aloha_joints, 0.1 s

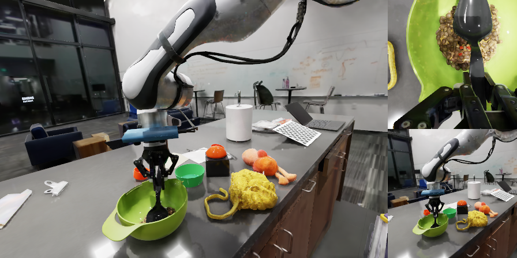R joints 6 17 12 -113 8 123 50, 533 199 92, -18 12 -98, 62 79 -2, 21. Camera 106 410 382, 74 -62 -26, -66 -75 -6
[0.102, 0.291, 0.203, -1.977, 0.138, 2.142, 0.876, 0.24]

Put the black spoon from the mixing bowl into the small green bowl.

[0.085, 0.231, 0.197, -1.846, 0.130, 1.946, 0.805, 0.00]
